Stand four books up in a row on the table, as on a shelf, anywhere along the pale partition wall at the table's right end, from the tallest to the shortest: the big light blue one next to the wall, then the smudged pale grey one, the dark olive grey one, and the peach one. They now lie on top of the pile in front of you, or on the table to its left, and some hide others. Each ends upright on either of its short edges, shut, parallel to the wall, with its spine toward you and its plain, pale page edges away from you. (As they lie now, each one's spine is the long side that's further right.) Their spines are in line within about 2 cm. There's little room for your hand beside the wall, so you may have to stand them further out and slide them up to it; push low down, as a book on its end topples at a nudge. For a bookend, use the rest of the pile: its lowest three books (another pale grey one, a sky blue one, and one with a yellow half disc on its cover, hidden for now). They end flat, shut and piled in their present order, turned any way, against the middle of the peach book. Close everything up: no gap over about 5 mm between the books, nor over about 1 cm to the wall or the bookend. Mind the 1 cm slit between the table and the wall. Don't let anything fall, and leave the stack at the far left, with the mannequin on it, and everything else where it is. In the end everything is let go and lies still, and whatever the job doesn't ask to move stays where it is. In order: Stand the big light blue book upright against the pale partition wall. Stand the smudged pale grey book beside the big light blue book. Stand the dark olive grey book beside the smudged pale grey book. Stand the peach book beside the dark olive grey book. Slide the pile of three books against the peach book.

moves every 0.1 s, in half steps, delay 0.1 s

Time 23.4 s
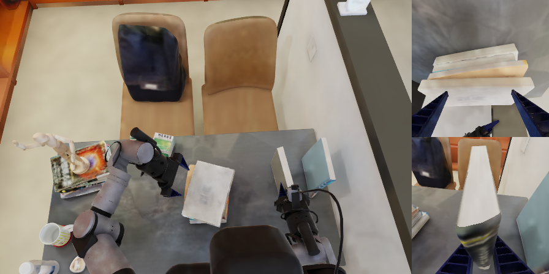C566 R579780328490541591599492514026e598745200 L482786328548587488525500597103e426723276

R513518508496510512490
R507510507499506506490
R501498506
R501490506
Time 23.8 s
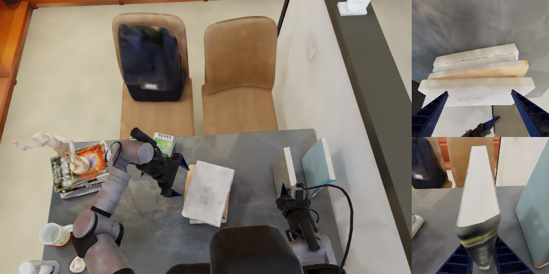C566 R581785329493544589600500507026e595746202 L482786328549587487525500597103e426723276

R501488506e510498503
R501488506
R497488506
R497488506
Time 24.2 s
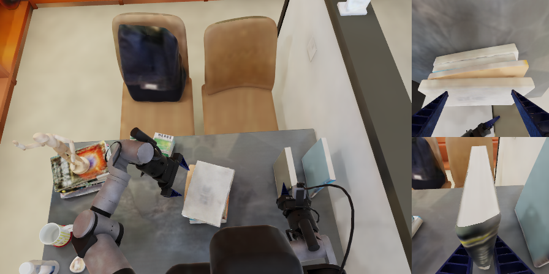C566 R582785329494544589600500507026e596746202 L482786328549587487525500597103e426723276

R497490506
R497494504
R500496502
hold
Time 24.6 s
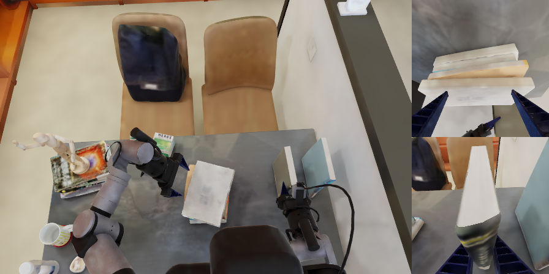C566 R581784330494543590600500507026e596747202 L482786328549587487525500597103e426723276

hold
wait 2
R500506500
R500512500
R500516498
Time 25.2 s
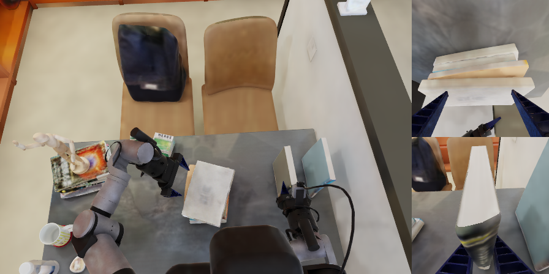C566 R581784330493543590600500507026e596747202 L482786328549587487525500597103e426723276

R500514498
R500510498
R500508498
R500506498e512498504
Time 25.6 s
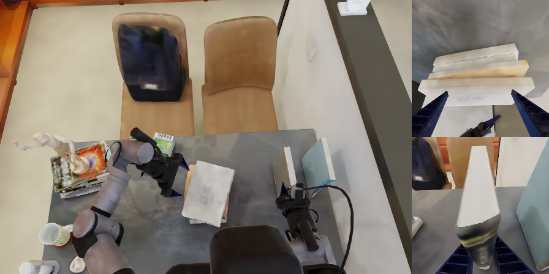C566 R581786330493543590600501507026e596747202 L482786328549587487525500597103e426723276

R500504498e512496502
hold
hold
hold
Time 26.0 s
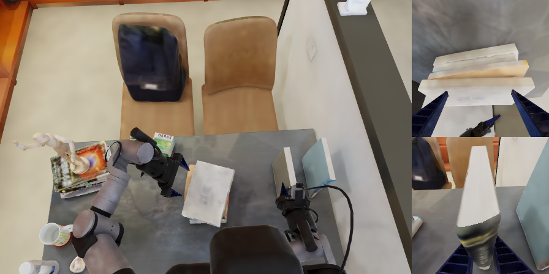C566 R581786330494543590600500507026e597746202 L482786328549587487525500597103e426723276

hold
R500502500500500500514
R500502500500500500513
R502502500498500500510
R503506496
R500504498
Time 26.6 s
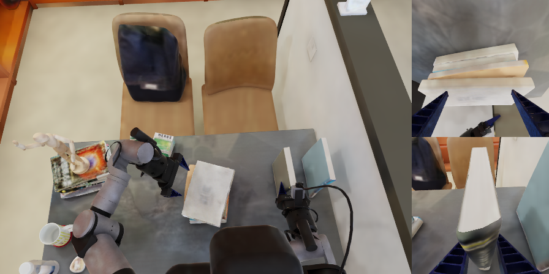C566 R581786330493543590600500507037e597746202 L482786328549587487525500597103e426723276

R502504498
R504506484 L502506500
R504506472 L502514500
R504512444 L504530499
R503514424 L507540497
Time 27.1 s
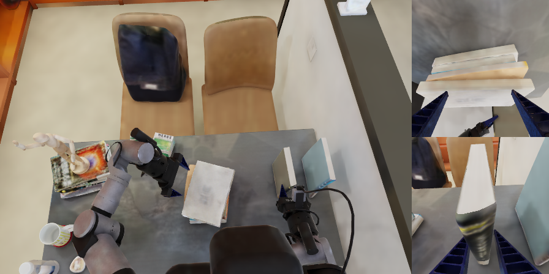C566 R582787326493542590600500507037e596744199 L482788328549587488525499597103e426724276

R494514430507492491500 L520530491
R481508449515486482500 L530516488
R468508467520480475500 L538506487500496500500
R460506480524476471500 L538504487500492500500
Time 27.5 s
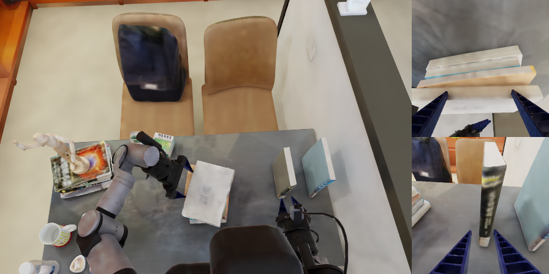C566 R579787315490535593598490514037e593736188 L486792327548587488524500597103e428726276

R460506486527474469500 L540500486500494498500
R460506484527474469500 L542500486498494498500
R460504486527474469500 L542502486498492500500
R459502488527474469500 L542502486500492500500
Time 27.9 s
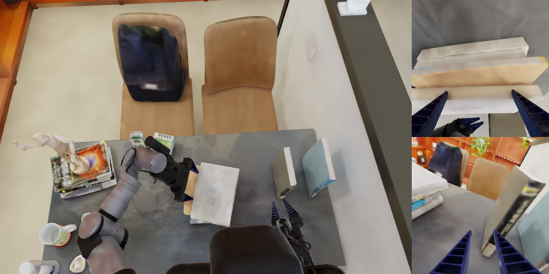C566 R571787312477518596589463528037e590736187 L494792325549587491517500599103e428728274

R461502490529474468500 L540500488
R463502491529474468500 L536500489500496498500
R463502491529474468500 L525500492
R463502491529474468500 L517500492
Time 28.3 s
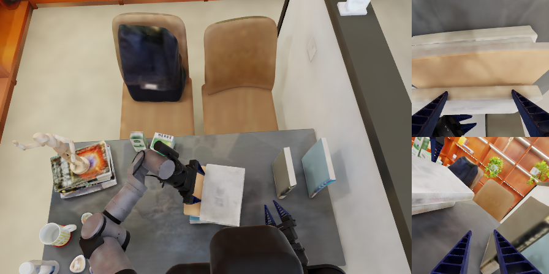C566 R561786309461505592570437533037e590740190 L500792324549587494512500599103e429730274

R463502491527474469500e526516530 L505502495
R463500491527474469500e532514533 L496502497
R459500490529472468500 L484502500
R457500490529472468500 L476502501
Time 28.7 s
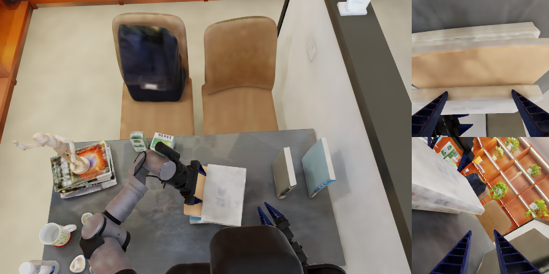C566 R553786307444497583546416529037e594743196 L501792324550587494513500599103e429730273

R463502493529474470500 L478502501
R467504493529474470500 L486502500
R474512498527474469500 L492502499
R482518501524476471500 L496502497
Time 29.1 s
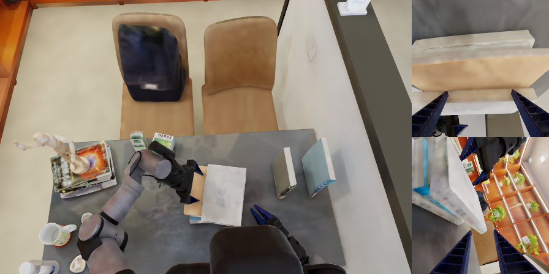C566 R545786305428496569521403516037e597746203 L497792324550587494513500599103e428730273

R489522505522480477500
R495522507519484480500
R499516508512490486500
R501510504507494491500
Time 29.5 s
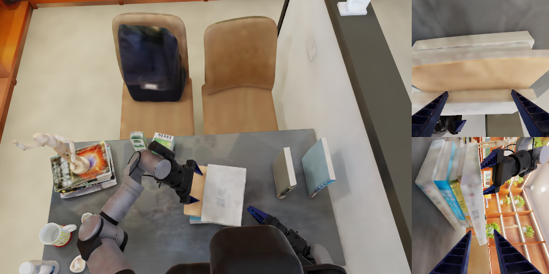C566 R542790305418499558503400503037e601749211 L497792324549587494513500599103e428730273

R502506502505496495500
R502502502
hold
hold
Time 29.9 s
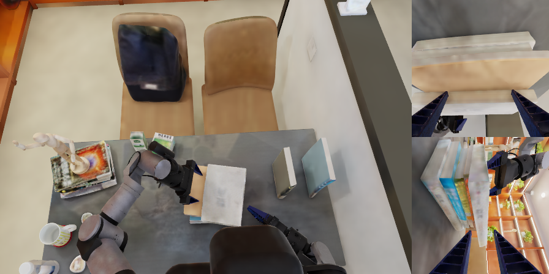C566 R542791306417500556501400500037e601749213 L497793324549587494513500599103e428730272

hold
R492502503500500498510
R481502505500500500510
R461500517500500500506
R445500529
R445496533
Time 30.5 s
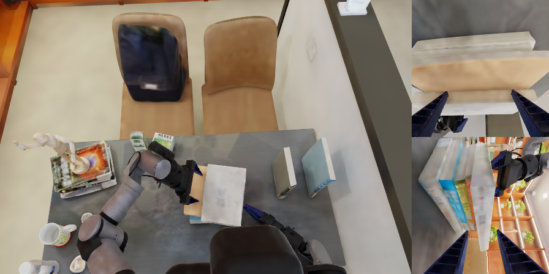C566 R538792308417501556499400500047e600750214 L497793324550587494513500599103e428730272

R449496531
R464498523
R476498513
R489502505
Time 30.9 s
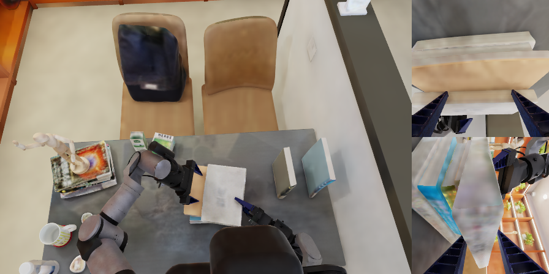C566 R529791313417501556499400500047e596753218 L497793324550587494513500599103e428730272

R496500501
hold
hold
hold
R498500502500500502460
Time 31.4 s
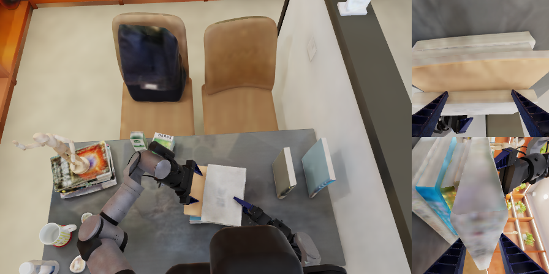C566 R528792314417501556499400500047e596753218 L497793324550587494513500599103e428730272

R498500500500500502460
R498500500500500500467
R500502500500500500476
R500502500500500500476
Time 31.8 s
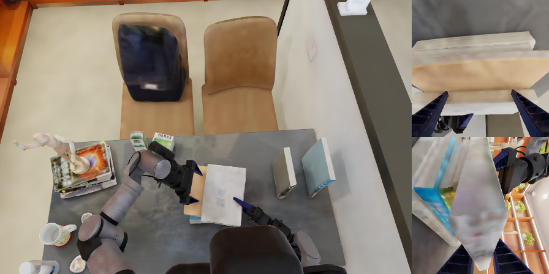C566 R528791314417500556500400500025e596753218 L497793324550587494513500599103e427730272

R500502500500500500476
R502488500 L494496501
R504476501 L486492502
R510450497500500502490 L465494505500496500500
R511426495497502504490 L453496505
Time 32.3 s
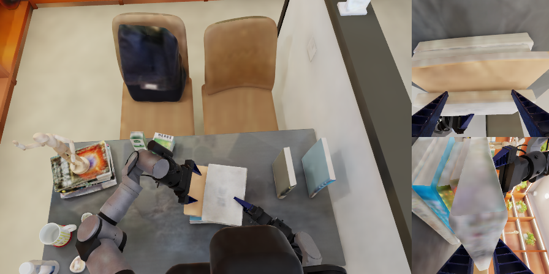C566 R529790314417502556499400502025e598752216 L495792324550587494512500599103e426729272

R516428484488508512490 L443498504
R522442471479514521490 L443498506
R530460462470520526490 L445500506500496500500
R532464460466522527490 L453498505
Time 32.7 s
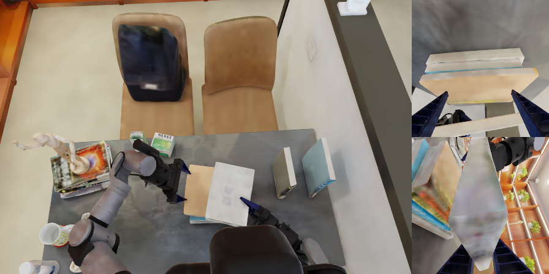C566 R534779310422502563509401514025e602745206 L484791325550586494511500599103e422727270

R532466458465522529490 L467500503
R532464460465522529490 L479500503
R532468460465522529490e505440438 L490500501
R532470460467524530490 L494500501
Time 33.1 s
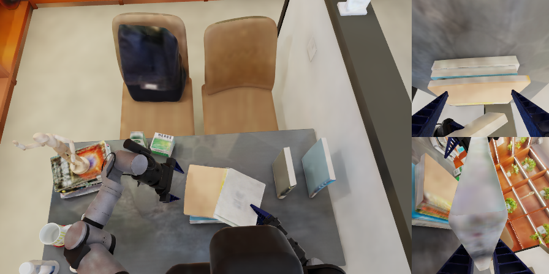C566 R542774302434507575533413536025e603735192 L478791326550586495511500599103e420726268

R532476462467524530490
R531480466467524530490
R533484468469526530490
R535486469471528532490
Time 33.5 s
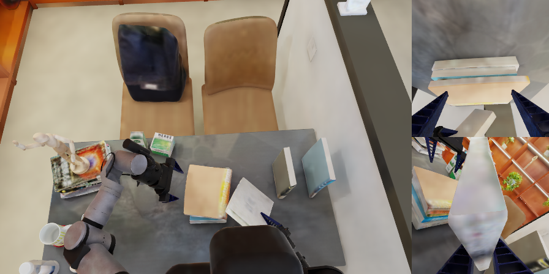C566 R550772295447515584557433548025e601722181 L478791326550586495510500599103e420726268

R536492471473530533490
R536496473473530531490
R538498475473530531490
R538498477473530533490
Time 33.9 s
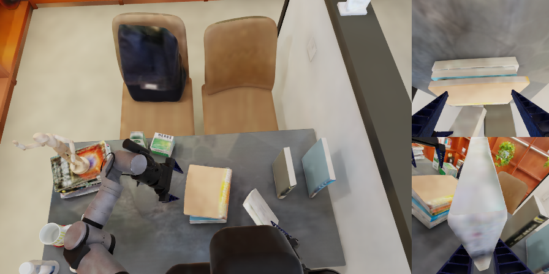C566 R558773288462524589580459545025e595712173 L477791326550586495510500599103e420726268

R533498480478528529490
R531496484482524524490
R521492493490516517490
R512492498495510509490
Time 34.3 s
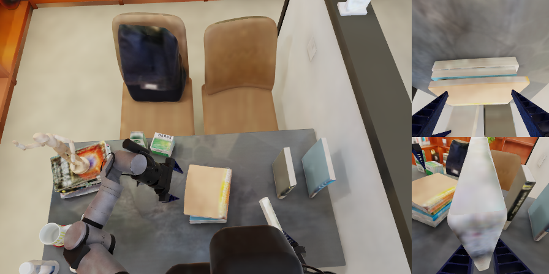C566 R565775283474534590593483533025e592704170 L477791326550586495510500599103e420726268

R506490503499504506490
R501490504
R499488506
R497488506
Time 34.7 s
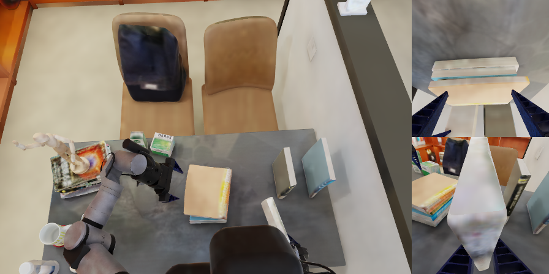C566 R567775283476536590594486531025e591702170 L477791326550586495510500599103e420726268

R497488506
R499488506
R499492504
R500496502
hold
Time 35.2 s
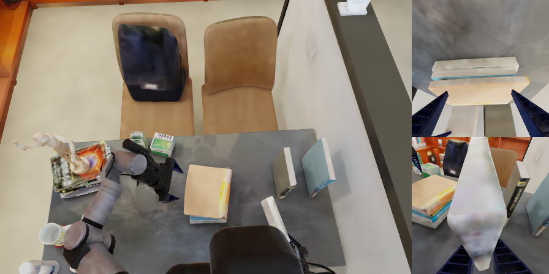C566 R566774283476535591594486531025e591702170 L477791326550586495510500599103e420726268

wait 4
R509502495495504503490
R520504491491508507490
R545510484486516512490
R566510479484522516490
R585506484487522508490
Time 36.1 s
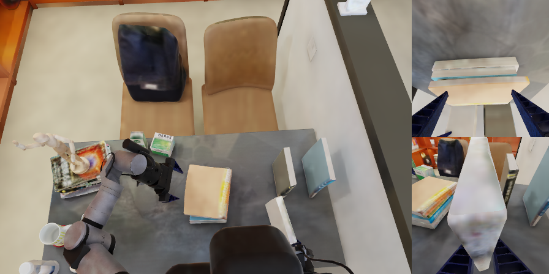C566 R573774281481539590597496522025e592699169 L477791326550586495510500599103e420726268

R594500491494520501490
R592498505498518500490
R587498514498516500490
R565496542498508498490
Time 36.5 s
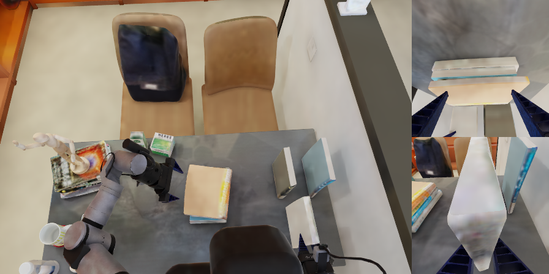C566 R591774281493542590600501508025e594696170 L477791326550586495510500599103e420726268

R547494565
R529492583500498498490
R520498588500496498490
R506504588500496500490
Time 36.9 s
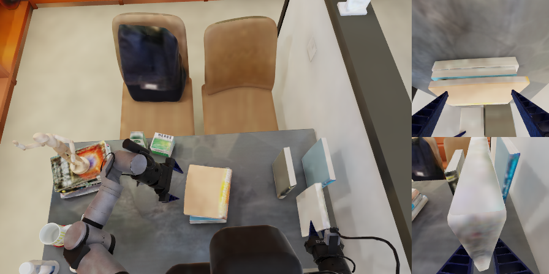C566 R600774294495544590600501506025e604704175 L477791326550586495510500599103e420726268

R500512585498498500490
R498516583496500497490
R494518582496500497490
R493518580
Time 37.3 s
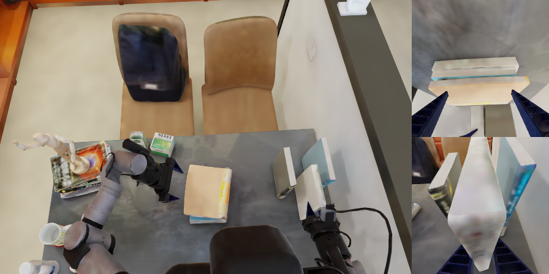C566 R600777311494546588600500507025e613719187 L477791326550586495510500599103e420726268

R493516576498500500490
R496516568
R497514564
R499518548
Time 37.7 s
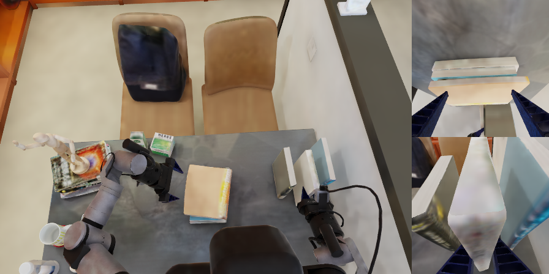C566 R598780325494547588600501507025e617731201 L477791326550586495510500599103e420726268

R501520536
R503520519
R503516508
R502510502
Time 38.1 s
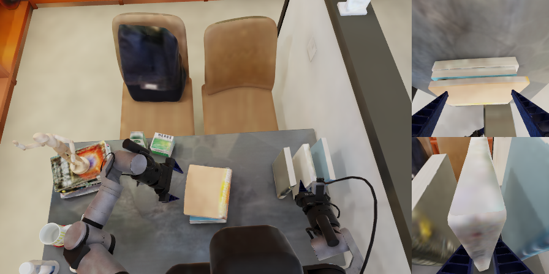C566 R598784331494548588600501507025e617736207 L477791326550586495510500599103e420726268

R502506502
R502504502
R504504503
R504504501
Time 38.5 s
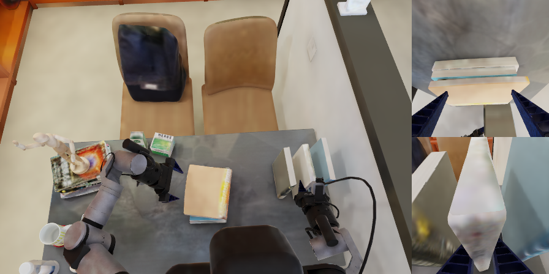C566 R598784332494547588600501507025e617736207 L477791326550586495510500599103e420726268

R504504501
R504504501
R504504501
R502504500
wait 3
R502502498498500500514
R502502498498500500513
R500502498500500500511
hold
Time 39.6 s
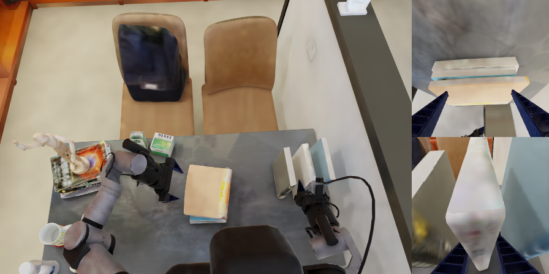C566 R598785332494547588600500507036e617736208 L477791326550586495510500599103e420726268

hold
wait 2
R502502486 L502508500
R501504476 L504516501
R503506450 L508532499
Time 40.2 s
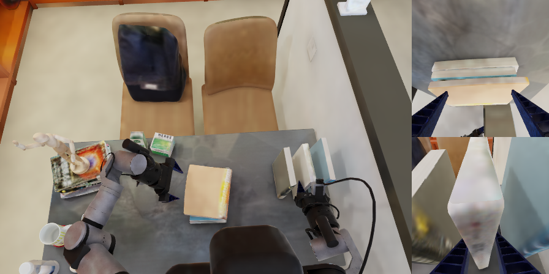C566 R598785330494547588600500507036e616735205 L477791326550586495510500599103e420726268

R506508428 L510542497
R503512422503496494500 L525530494
R494512428508490489500 L537512493
R480512441515480482500 L546502492
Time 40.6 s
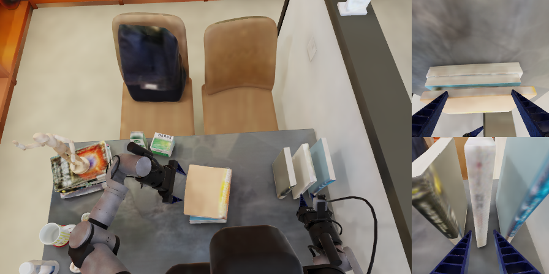C566 R599786317493545589599497510036e613729194 L481797326550587495510500600103e422729269

R473512450520474477500 L546500492
R465512461522472475500 L548500493
R460514466524472473500 L548498493500504500500
R453512475526474473500 L545498494
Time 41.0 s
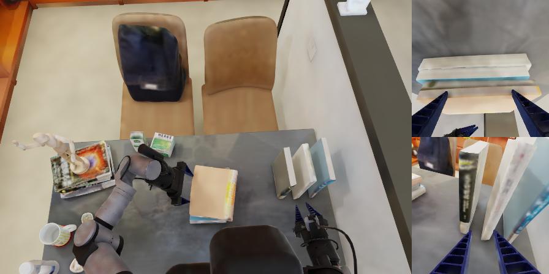C566 R592787308482532593593476527036e607726186 L489798324550587495510500600103e425731269

R446512482526474473500 L541498496
R439508491528474472500 L529498496
R436506497528476472500 L521498497
R434506497528476474500 L506498499
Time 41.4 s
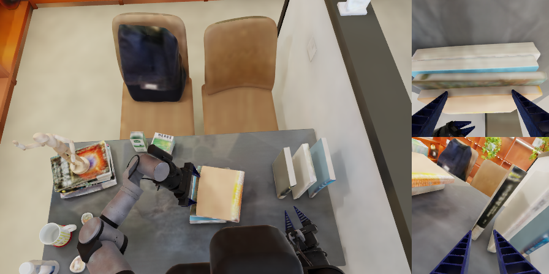C566 R581789305469518593579450536036e600731186 L495798323549587494511501599103e427731271

R434506497530474474500 L496498501
R434508499530474474500 L485498504
R434508499528474474500 L475500505
R432506498528474474500 L479500503
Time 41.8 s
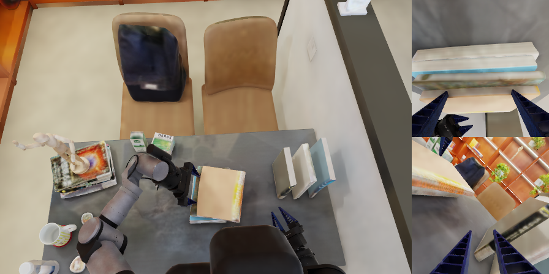C566 R567790304454506588559427536036e595738190 L494797324550587494511500599103e427731271

R434504497528474472500 L486502502e501506494
R434504499530474472500e507526537 L494502499e505508497
R434506499530474474500e512524540
R440508497528474476500
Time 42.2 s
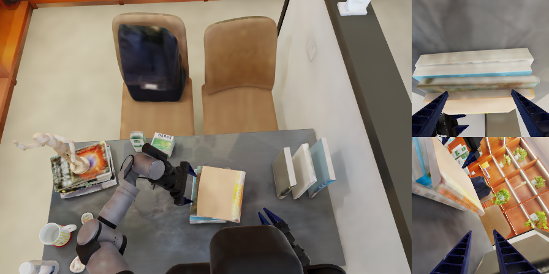C566 R553791303438500579535410527036e595743197 L491797324550587494511500599103e427732270

R448512499526476473500
R465516501526476473500
R475518503525476477500
R487520504521480479500
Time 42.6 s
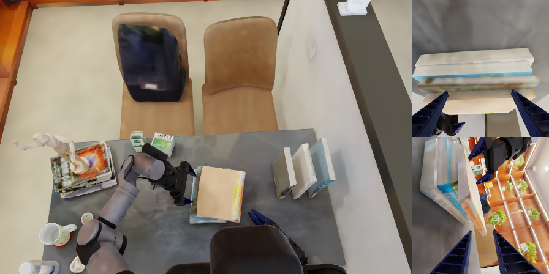C566 R544794302425498566513402512036e597748205 L491797324550587494511500599103e427732270

R493518507519484482500
R497512506514490488500
R497508504507494493500
R500504500503496496500
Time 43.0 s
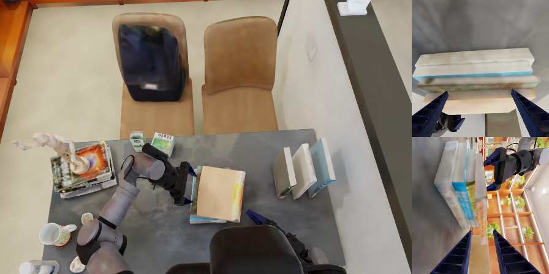C566 R542797303419500558501400501036e599750213 L491797324550587494511500599103e427732270

hold
hold
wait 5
R491500507
R482500512
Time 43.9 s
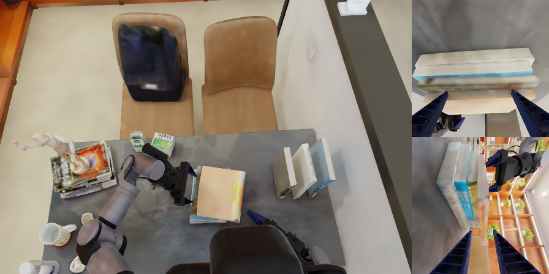C566 R542797303418500557500400500036e599751214 L491797324550587494511500599103e427732270

R460498527
R444496536500502500500
R442494538
R449496533
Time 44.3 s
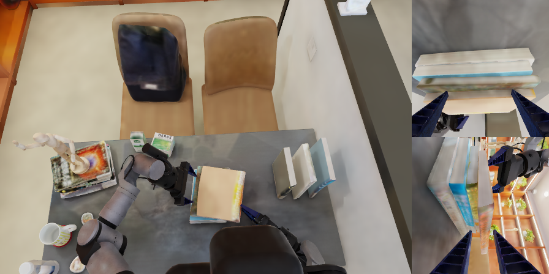C566 R534798309419501558499400500036e596753216 L491797324550587494511500599103e427732270

R464498523
R476498515
R489500507
R494498501
